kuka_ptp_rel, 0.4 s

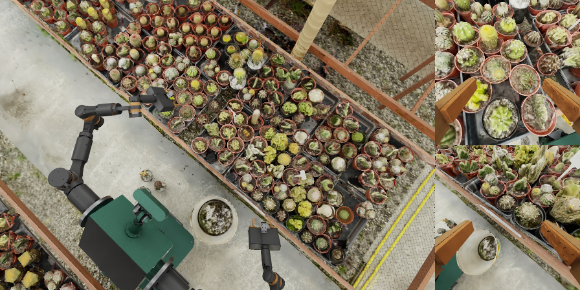R joints 74 19 115 110 -50 3 -47, 459 -408 880, 60 47 -65, 63 -78 1, 72. L joints -38 54 -20 -90 -61 73 -35, 644 375 898, 60 -17 -78, -27 -96 1, 72. Camera 365 -195 2204, 18 16 -97, 66 -75 0

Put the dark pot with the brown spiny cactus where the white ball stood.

R: PTP_REL {A1 -3.23, A2 1.68, A3 2.21, A4 -0.94, A5 0.92, A6 -0.87, A7 0.14}
R: GRIP(60.9)
L: GRIP(71.9)
